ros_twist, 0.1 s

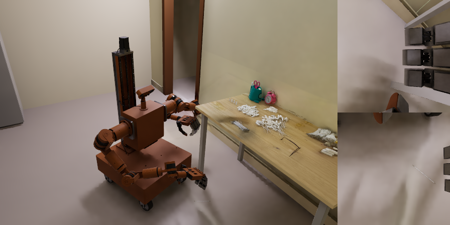R 440 36 -507, -26 -47 -84, -82 -36 45, 114, tips -129 -30 147, -226 -162 112, -205 -196 107, -176 -221 95. L 114 493 -402, 6 0 -100, 67 74 4, 26, tips -136 65 123, -124 96 122, -99 121 122, -75 145 110. Base. Camera 1392 -1230 987, -59 66 -47, 75 67 0

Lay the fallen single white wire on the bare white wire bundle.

right_twist: {linear: {x: 0.024, y: -0.007, z: -0.013}, angular: {x: -0.05, y: -0.07, z: -0.05}}
right_gripper: {position: 0.114}
right_thumb: {thumb_x: 0.000, thumb_y: 0.000, thumb_z: 0.000}
right_index: {index_x: 0.000, index_y: 0.000, index_z: 0.000}
right_middle: {middle_x: 0.000, middle_y: 0.000, middle_z: 0.000}
right_ring: {ring_x: 0.000, ring_y: 0.000, ring_z: 0.000}
left_twist: {linear: {x: 0.000, y: 0.000, z: 0.000}, angular: {x: 0.00, y: 0.00, z: 0.00}}
left_gripper: {position: 0.025}
left_thumb: {thumb_x: 0.000, thumb_y: 0.000, thumb_z: 0.000}
left_index: {index_x: 0.000, index_y: 0.000, index_z: 0.000}
left_middle: {middle_x: 0.000, middle_y: 0.000, middle_z: 0.000}
left_ring: {ring_x: 0.000, ring_y: 0.000, ring_z: 0.000}
cmd_vel: {linear: {x: 0.000, y: 0.000}, angular: {z: 0.00}}
